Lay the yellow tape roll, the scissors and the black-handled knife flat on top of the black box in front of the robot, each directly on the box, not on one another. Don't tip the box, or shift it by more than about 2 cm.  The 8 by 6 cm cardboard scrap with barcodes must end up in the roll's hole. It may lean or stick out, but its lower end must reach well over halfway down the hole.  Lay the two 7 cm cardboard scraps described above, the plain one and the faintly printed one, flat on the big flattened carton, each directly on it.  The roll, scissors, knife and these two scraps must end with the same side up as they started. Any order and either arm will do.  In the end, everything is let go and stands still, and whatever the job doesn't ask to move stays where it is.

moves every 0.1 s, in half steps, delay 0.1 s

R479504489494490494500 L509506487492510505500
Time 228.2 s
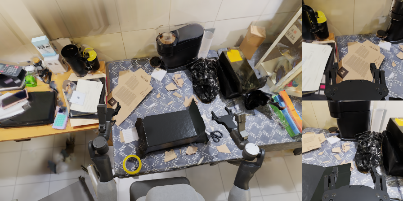C564 R587750359469526591595500533072e595773232 L441750371505527596600500495072e443775240

R460506477487480487500 L516512473486518507500
R433508462481470479500 L523514456479528513500
R417512451474462474500 L531520446473536518500
R410510446472460472500 L528518442471538520500
R412508446474462472500 L530518442471538518500
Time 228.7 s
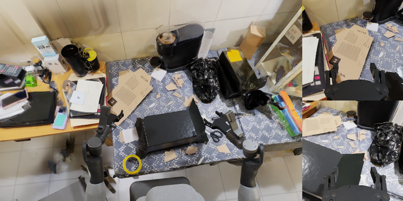C564 R572753350455547575584494554072e609765235 L448755361523546586595506471072e427769239

R410506446476462474500 L530518444471538520500
R410506444474462474500 L528522444471538520500
R414508440474462472500e623304578 L522526442471538522500
R415520429470462464500e595284600 L520528441472538524500
R416530415465460458500e556278619 L524530438473540522500
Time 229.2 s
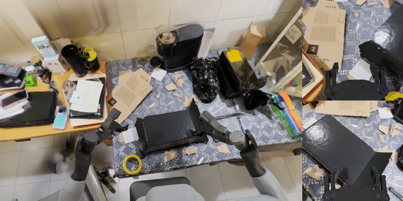C564 R549753337445569548560493579072e630742251 L457761345541571558577507437072e402748241

R426536409463462454500e514282627 L524532436475540522500
R431546392462464446500e481276634 L520536435478540526469
R436556376462462438500e443250642 L520538433480540525469
R449576357463468428500e411264646 L517544429482540525480
R466594346469476418500e373266649 L515548425484542527500e492446525
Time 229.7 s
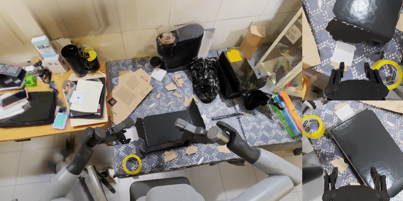C564 R527756320448583520535500594072e631714273 L464771327540588525547503412044e393730248

R496612378477506427500e373284613 L515554421488544529500e494452524
R523622418486534439500e383322580 L511556421490544529500
R542614465493558458500e415382546 L512546431491536523500
R546596497500566476500e450448525 L513536447493528516500
R527566510504552494500 L506518472497514508500e501476514
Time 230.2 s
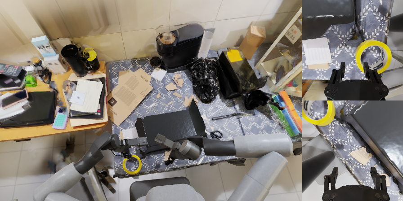C564 R520776303475596513553502585072e613687292 L467785309523597504514501401042e392721253

R503548514505548508500 L503504492e497472508
R501548514505550508500 L494498504
R501550514504552506500
R499550514504554506500e480574525
R501550516506556506500e475584524 Le498478504
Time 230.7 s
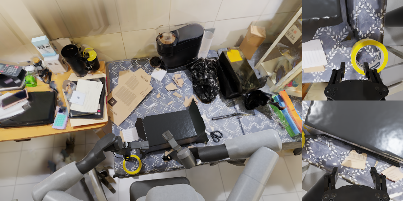C564 R521788309481593531587501550072e607694297 L468786306521598502510500400042e392718255

R497542514506546504500 Le498474504
R495534512506536502500 L496498502
R497516508504520500500
R498506498
hold
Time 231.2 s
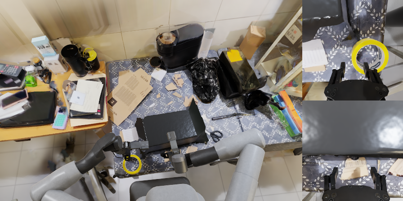C564 R521796312491591540598501520072e601706302 L468786306521598502510500400042e392716256

hold
hold
hold
hold
hold
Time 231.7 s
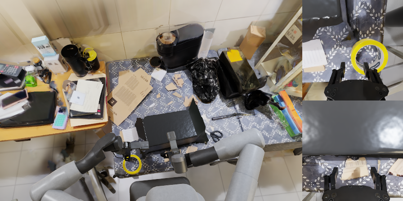C564 R521796312491591540598501520072e600706302 L468786306521598502510500400042e392715256

R500510504 L500524502
R499520508 L500546504
R499526510 L500560500
R499528508498500502500 L500560500
R499528508 L502548496
R501528508 L502534496
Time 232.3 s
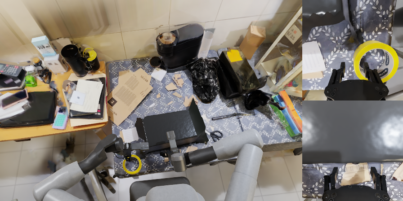C564 R520801314490591539598502519072e600709302 L468797308521598503510501400042e393719256

R500522504 L502520498500502500460
R500520500 L500512498500502500460
R500518500 L500506498500500500471
R500518500 L500504498500500500485
R500514500 L500504498498500502485e500492506
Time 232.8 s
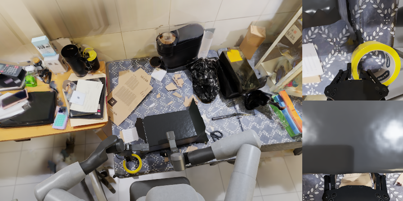C564 R520806315490591539598502519072e599711303 L468800307521598502509501400015e393720256

R500510498e502514498 L500504498498500502485e500492506
R500504500e502512498 L500484498
R502502500 L500464498
L500450504
L500446506
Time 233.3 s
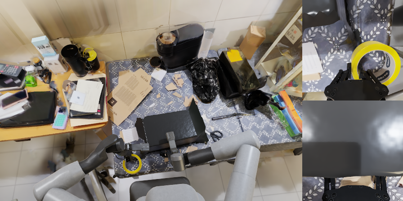C564 R520808315490592539598502519072e599713302 L468796306520598501509499400015e393718257

L500466504
L500486504
hold
hold
R500502500
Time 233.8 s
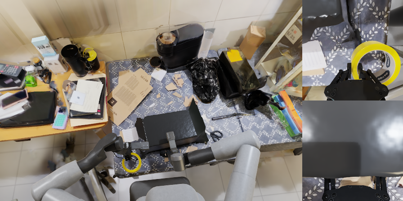C564 R521808315490591539598502519072e599713302 L468791307520598502509500400015e393716257

R500504500
R500504500
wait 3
R500504498
R500506498
R500506498
R500504498
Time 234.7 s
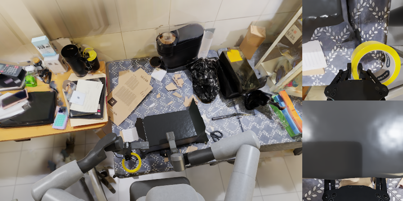C564 R520808315490591540598502520073e599713302 L468791307520598502509500400015e393716257

R502504498
R502504498
R502504498
R502504498
R502504498
R502504498
R502504498
R502504498
R502504498
R502504498
R502504498
R504502498500502500484
R506500500500502500484
R506500498498500498489
R506500496
